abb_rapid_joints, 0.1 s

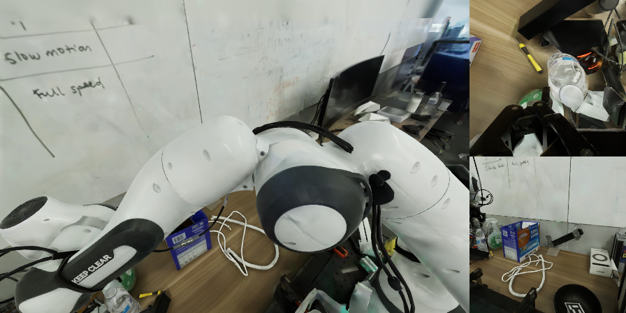R joints 40 51 11 -73 -10 123 27, 499 558 228, -3 1 -100, -43 90 2, 56. Camera 109 394 836, 63 -49 -60, -63 -77 -3
MoveAbsJ [40.1,51.3,10.7,-72.7,-9.5,123.4,26.7], vmax, fine, tool0;
g_MoveTo 55.8;

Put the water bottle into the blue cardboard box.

MoveAbsJ [40.9,53.1,9.7,-69.3,-10.6,122.6,27.0], vmax, fine, tool0;
g_MoveTo 56.0;
